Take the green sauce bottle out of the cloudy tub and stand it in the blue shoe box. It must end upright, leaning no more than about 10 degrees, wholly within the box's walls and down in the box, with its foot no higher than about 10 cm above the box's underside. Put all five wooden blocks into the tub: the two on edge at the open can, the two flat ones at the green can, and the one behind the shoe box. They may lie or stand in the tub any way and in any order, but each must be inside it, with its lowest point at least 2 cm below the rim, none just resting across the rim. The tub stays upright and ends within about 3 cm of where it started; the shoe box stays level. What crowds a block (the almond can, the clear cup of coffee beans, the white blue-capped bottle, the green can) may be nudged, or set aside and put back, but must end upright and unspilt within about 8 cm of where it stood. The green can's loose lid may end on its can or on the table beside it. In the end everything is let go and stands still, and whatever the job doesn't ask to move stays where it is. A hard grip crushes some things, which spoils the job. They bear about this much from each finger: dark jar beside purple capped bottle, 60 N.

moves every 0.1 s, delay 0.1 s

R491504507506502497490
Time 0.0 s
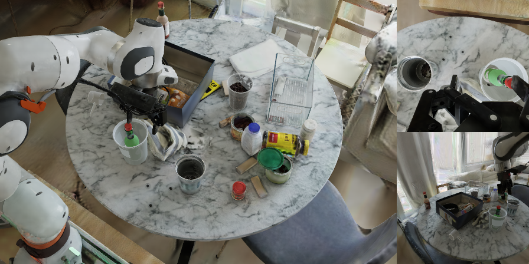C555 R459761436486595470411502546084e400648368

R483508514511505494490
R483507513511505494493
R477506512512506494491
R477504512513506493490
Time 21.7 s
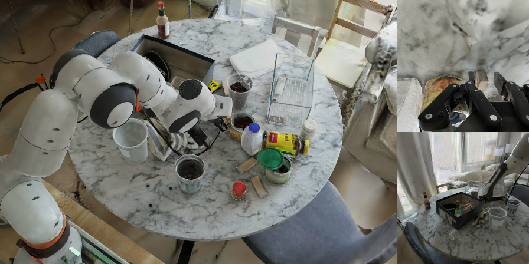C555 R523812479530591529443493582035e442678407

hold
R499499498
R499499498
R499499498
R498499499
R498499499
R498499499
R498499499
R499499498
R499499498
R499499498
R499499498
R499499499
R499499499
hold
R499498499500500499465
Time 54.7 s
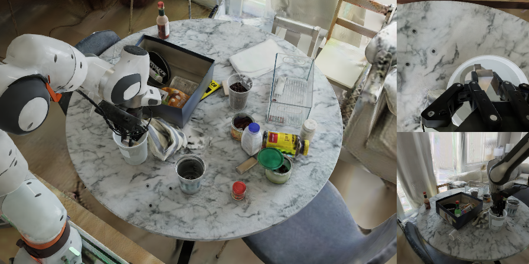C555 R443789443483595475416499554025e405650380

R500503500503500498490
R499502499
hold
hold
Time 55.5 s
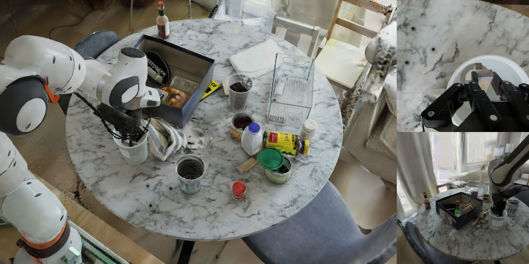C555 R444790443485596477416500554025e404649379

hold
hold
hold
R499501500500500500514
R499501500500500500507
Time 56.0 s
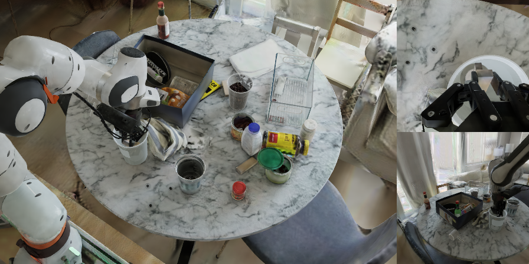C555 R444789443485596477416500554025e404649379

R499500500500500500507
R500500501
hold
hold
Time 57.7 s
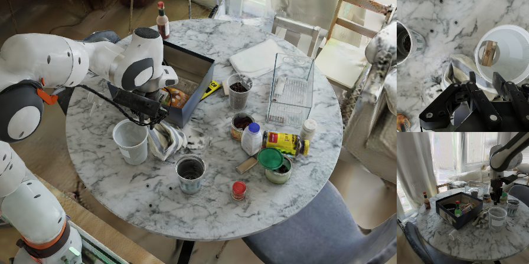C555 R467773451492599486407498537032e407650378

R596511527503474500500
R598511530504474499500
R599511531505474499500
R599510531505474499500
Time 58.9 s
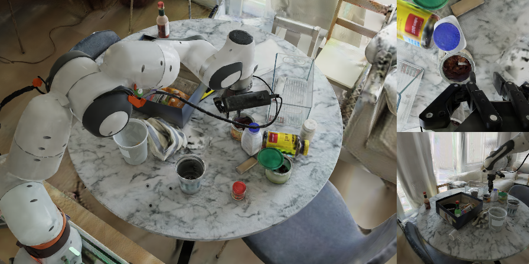C555 R531785467500600499402500479032e443673399

R505534509
R505522506
R505513505
R504508504
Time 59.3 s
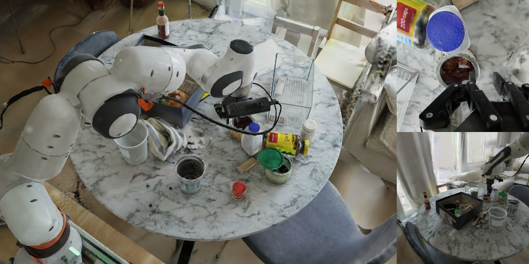C555 R532794468500600499402500478032e447678401

R504506504
R503506503
R503507503
R503507503
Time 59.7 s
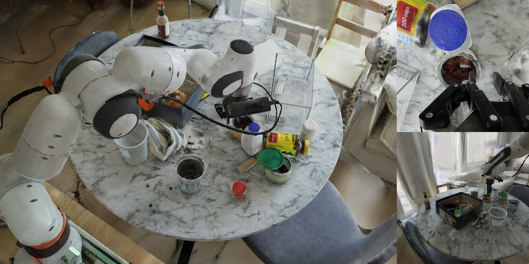C555 R532794469500600499403500477032e447678401

R502506502
R501504502
hold
hold
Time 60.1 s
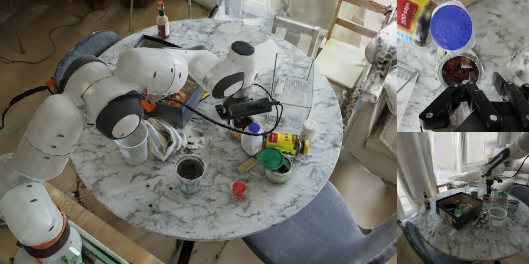C555 R533796469500600499403499476032e448680402

R500498499
R500498498
R499499498
R499499497
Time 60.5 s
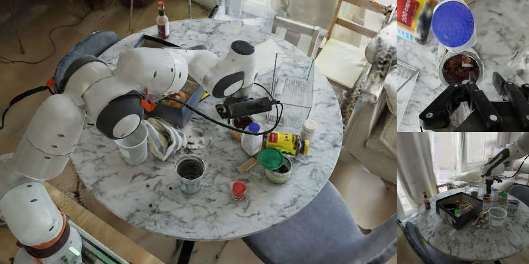C555 R533796470500600499403500476032e448680402

R499499497
R499499498
R498499498
R498499499
R498499499
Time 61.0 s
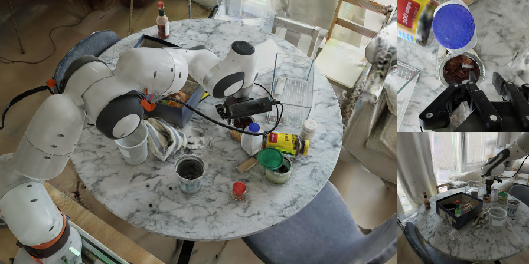C555 R533796469500600499403500476032e448680402

R498499499
R498499498
R498499498
R498499498
R498499499
R498508499
R499517500
R499525501
R502531503
R504527505
R506520505
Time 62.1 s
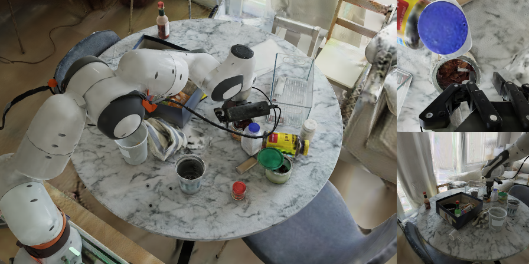C555 R531800468498600498403498476032e448681403

R507512506
R508506506
R508504506
R508504506
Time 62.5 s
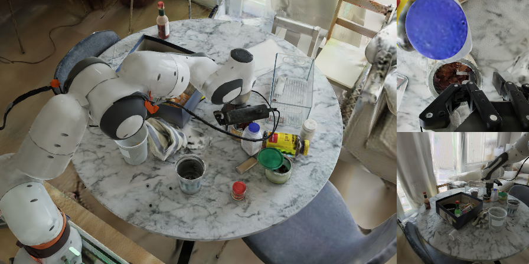C555 R531803468498600498403498476032e449683404

R507504505502500498468
R505505504501500499468
R503504503500500500472
R502502502500500500481
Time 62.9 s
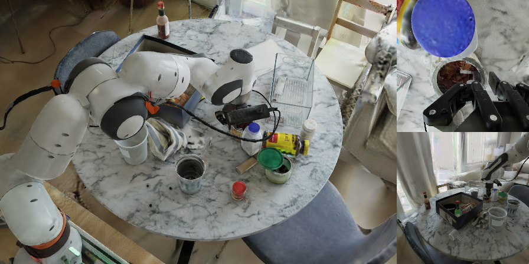C555 R533804469500600499403499476010e450683404

R502500501500500500490
hold
hold
hold
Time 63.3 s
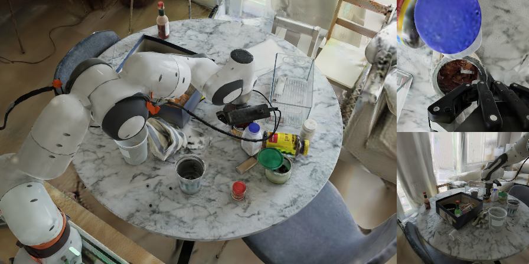C555 R533804470500600500403500476004e450684404

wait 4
R493495497
R487490496
R477489494
R469489492
R470489493
R469490494
R471491494
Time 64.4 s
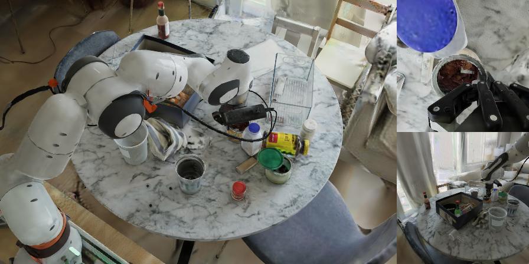C555 R529804469499600498403498475004e448681404

R473492494
R476492494
R479494495
R482495496
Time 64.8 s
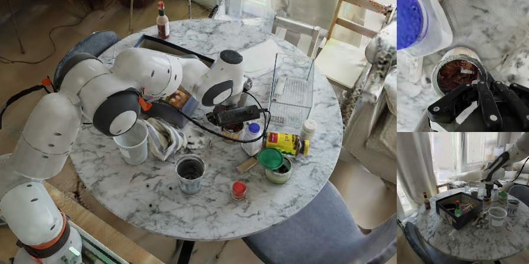C555 R523804468498600498403498475004e446678403

R483497496
R482498496
R481500495
R482500496
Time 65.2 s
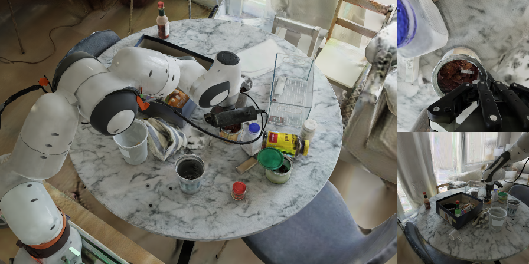C555 R522804467499600499403499475004e445677402

R483500496
R484500496
R485500496500501500530
R485500497500501500530
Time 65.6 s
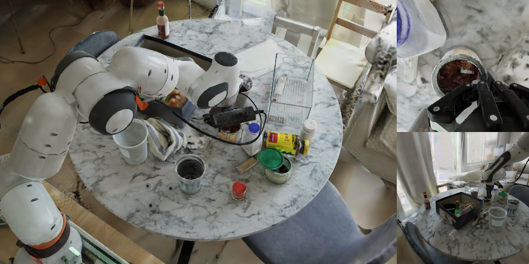C555 R521804467500600499403500475006e444676402

R486499497500501500527
R490496499501501500518
R494494499501501499509
R498494499
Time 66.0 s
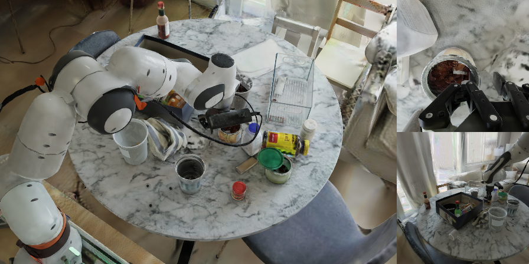C555 R518805467499600499403499476034e443675402

R500497499
hold
R502502500
R502502500
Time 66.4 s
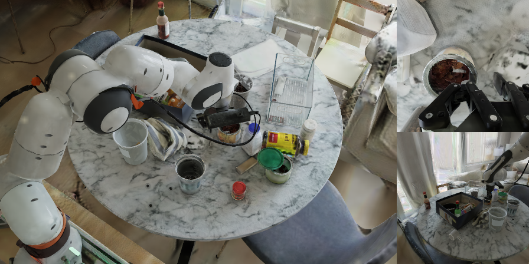C555 R517804466500600500403500477033e442673401

R502502500
R502502500
R502502500
R502502500
R502502500
R502502501
R502502501
R501502502
R501502502
R501501502
R502501502
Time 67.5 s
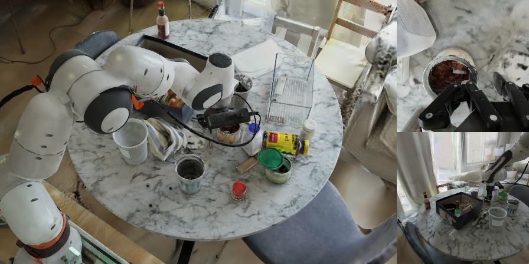C555 R517804466500600499403500477033e442673401

R502500502
R502499501
hold
hold
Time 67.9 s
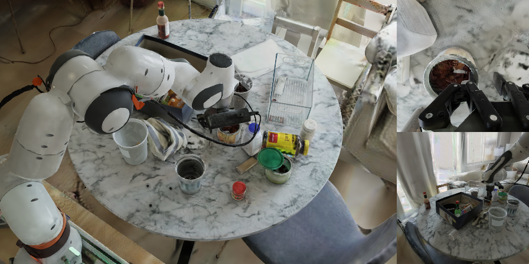C555 R518804466500600500403500477033e442674401

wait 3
R500489499
R500477498
R508461500500501501500
R514448499501501502500
R539455505504505505500
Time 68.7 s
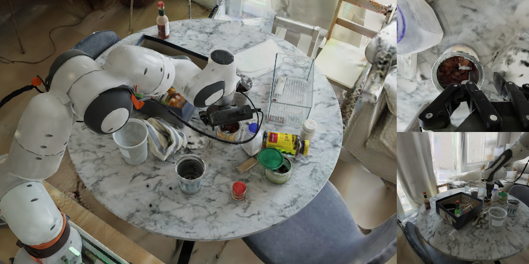C555 R521798468501600501403501477033e443674400

R561468510507508508500
R578486515510511510505
R588502520512511511505
R574524524512508510500
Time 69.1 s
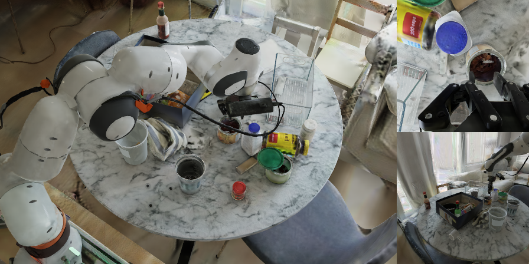C555 R541787468497600508401498489038e450681399

R558538528510506509500
R534541529508502506500
R514539527505499505500
R502530524503498503500
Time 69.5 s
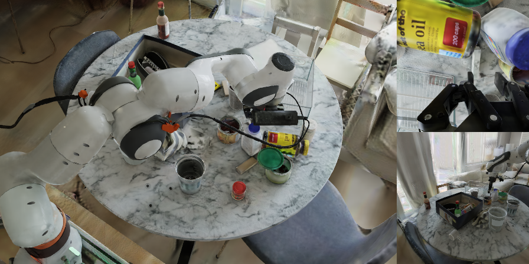C555 R555797471493599514400493496038e461698400

R496521520503497503500
R495509515502498502500
R495501512502498502500
R495497510502498502500
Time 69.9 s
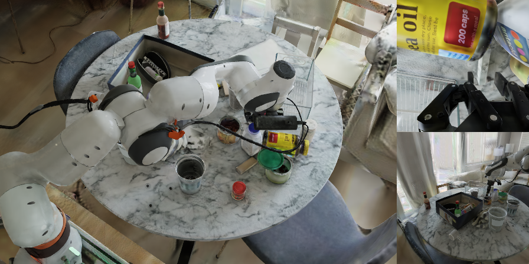C555 R556805474492598516400492495038e464706402

R495495509502498502500
R494496508501498502500
R493497508501498502500
R494499507
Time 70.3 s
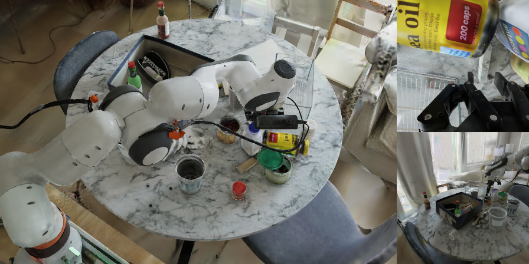C555 R556805475491598517400492496038e464707402

R496500504
hold
R501501498
R501500497
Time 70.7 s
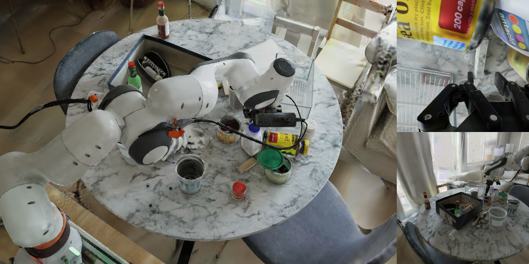C555 R554804477490598517401491494038e463707403

R501500497
hold
hold
hold
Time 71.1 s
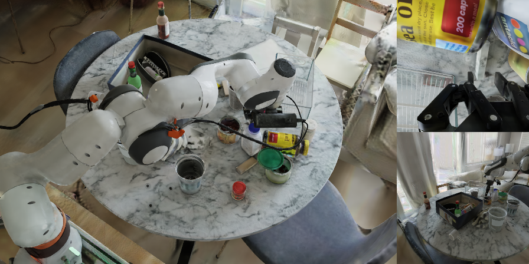C555 R555805476490598517401491494038e463707403

hold
R499504502500502500500
R499509504501504500500
R499515506501505499500
R500520507501507499500
R501521507501506498500
R501520506501505498500
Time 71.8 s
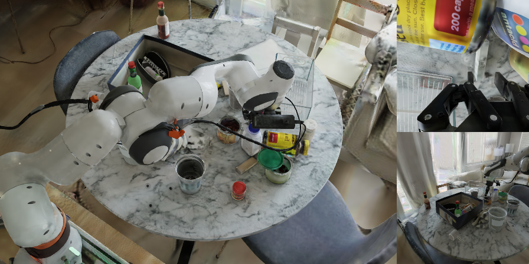C555 R554808478489598518401490496038e463709404

R501516504501504498500
R501512503501503498500
R502508502500503498500
R502505502500503498500
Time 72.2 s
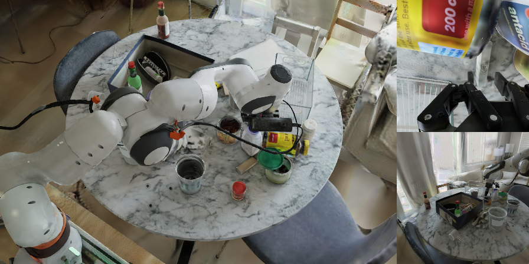C555 R553812478490598518401490497038e464711405

R503503502500503498500
R503502502501503498500
R503502501501503498500
R503502501501503498500
R502502501500503499462
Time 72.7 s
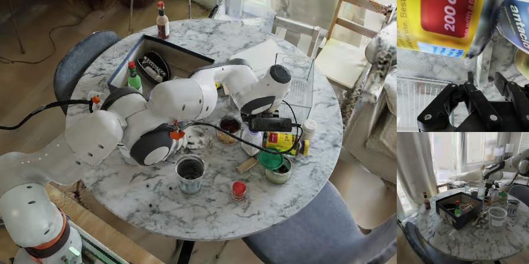C555 R554813479491598518400491498038e463711405

R500501500500502499462
R500500500500501500466
R499500500500500500475
R499499500500500500484
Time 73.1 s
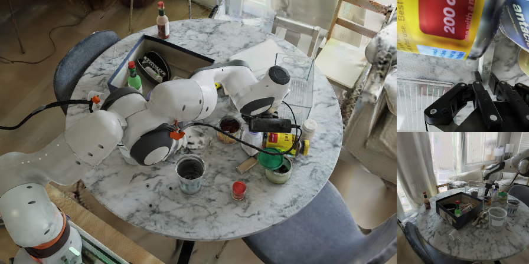C555 R554813479492598519400492500015e463711405

R499499500500499500486
R499499500500499500486
R498499499500499500486
R498499499
R498499499
R499499499
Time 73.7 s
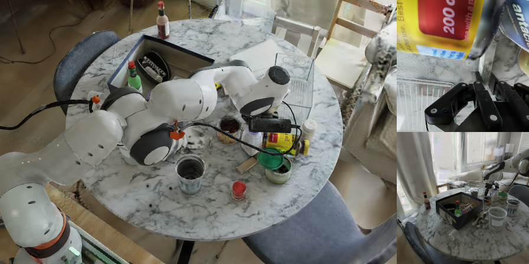C555 R554813479492598519400492500014e463711405

R499499500
R499486499500502500490
R500473499500504500490
R498455502500506500490
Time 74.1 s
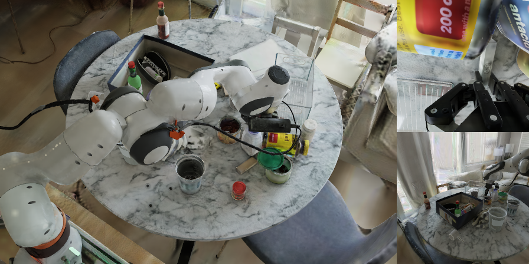C555 R554812479492598519400492500014e463709405

R496442505500509500490
R474441509500508501490
R453445511500507502490
R431457501501506502490
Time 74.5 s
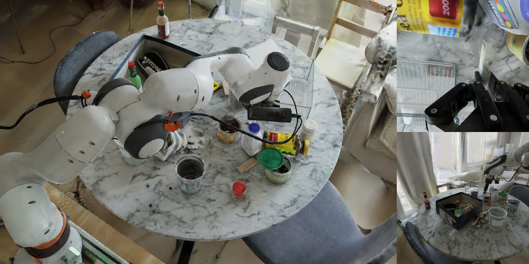C555 R553797482495598521400494506014e460700404

R442472495501505501490
R434479482502506500490
R428481472504508499490
R418479467505509499490
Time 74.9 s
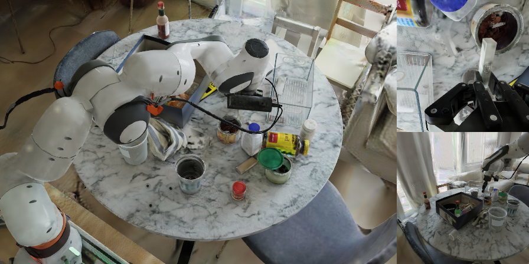C555 R537788483497597522401495509014e449681401

R409474463505509499490
R404471462505509498490
R404469461505510497490
R405468462506510497490
